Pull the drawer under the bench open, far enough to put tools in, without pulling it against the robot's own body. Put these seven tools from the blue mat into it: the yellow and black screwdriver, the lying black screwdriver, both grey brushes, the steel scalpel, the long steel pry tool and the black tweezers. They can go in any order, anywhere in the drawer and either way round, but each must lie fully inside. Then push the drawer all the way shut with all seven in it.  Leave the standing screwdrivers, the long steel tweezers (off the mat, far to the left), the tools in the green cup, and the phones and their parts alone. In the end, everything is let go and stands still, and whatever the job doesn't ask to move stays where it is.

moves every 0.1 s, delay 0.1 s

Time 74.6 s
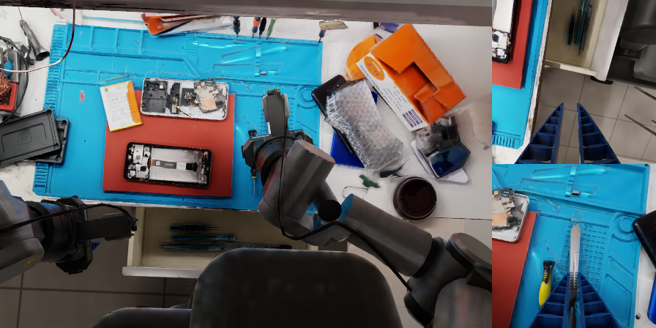C580 R515775310492588546599500517011e575714245 L435768264521598503518499402018e381660230

R500483491
R500495498
hold
hold
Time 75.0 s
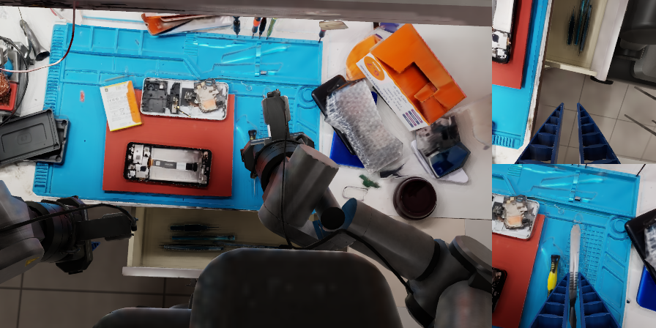C580 R515770308491588546599501517011e577714244 L435768264521598503518499402018e381660230

hold
R498500493501495499490e506499499
R492501475501481498490e518496497
R485504450499465497490e530491495
R487508426497457497490e538487494
R492507412495456498490e539484493
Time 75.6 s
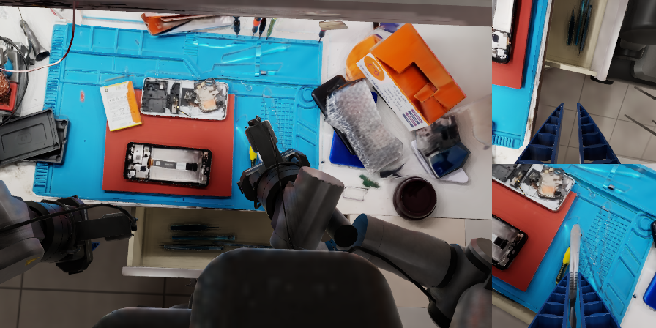C580 R510770294478589541586498551011e584711243 L435768264521598503518499402018e381660230

R499505414494463499490e533484493
R502501441495477500490e521489495
R502500474497491500490e509495498
R500500495
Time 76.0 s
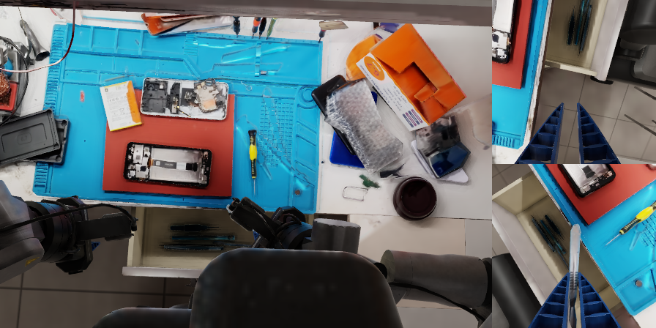C580 R508772266465591522556502583011e595706240 L435768264521598503518499402018e381660230

hold
hold
hold
R498505498500497499490e498500502
R495519493499491497490e492502508
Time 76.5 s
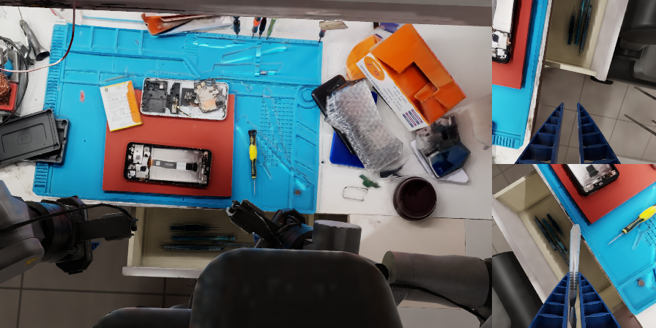C580 R508772265465591521555502583011e595706240 L435768264521598503518499402018e381660230

R491535488498484495490e484503514
R491547485498479493490e478503520
R496553487499477491490e473502523
R504553493500476490490e472500524
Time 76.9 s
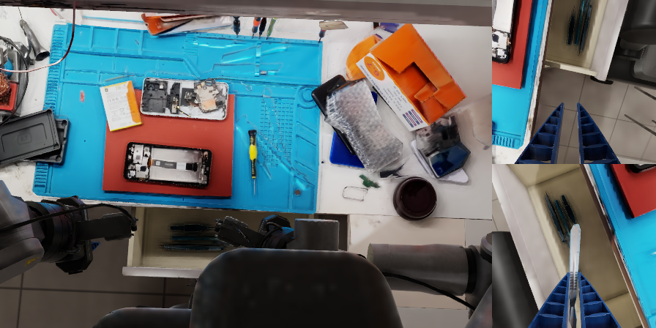C580 R506788260469594510533501594011e590707246 L435768264521598503518499402018e381660230

R509547500502478490490e474498521
R511537506503483492490e478498517
R507522506502489495490e486498511
R503508504501496498490e494499505
